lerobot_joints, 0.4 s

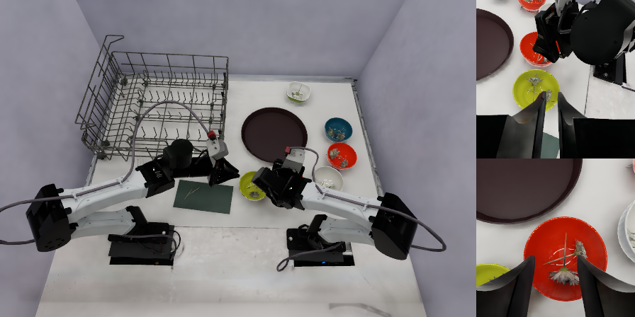R joints 59 63 32 -36 57 62, 209 -195 103, 82 -26 -51, -29 -96 2, 49. L joints -53 61 36 10 23 -5, 153 -18 218, 22 -95 -22, -95 -26 19, 13. Camera -199 -21 976, 47 0 -88, 4 -100 2
{"right_j1.pos": 59.0, "right_j2.pos": 63.4, "right_j3.pos": 32.3, "right_j4.pos": -35.9, "right_j5.pos": 57.1, "right_j6.pos": 62.4, "right_grip.pos": 55, "left_j1.pos": -53.1, "left_j2.pos": 60.7, "left_j3.pos": 35.9, "left_j4.pos": 10.3, "left_j5.pos": 23.0, "left_j6.pos": -4.9, "left_grip.pos": 14}

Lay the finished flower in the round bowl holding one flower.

{"right_j1.pos": 60.6, "right_j2.pos": 60.5, "right_j3.pos": 49.0, "right_j4.pos": -57.1, "right_j5.pos": 57.8, "right_j6.pos": 65.4, "right_grip.pos": 54, "left_j1.pos": -53.1, "left_j2.pos": 60.7, "left_j3.pos": 35.9, "left_j4.pos": 10.3, "left_j5.pos": 23.0, "left_j6.pos": -4.9, "left_grip.pos": 14}
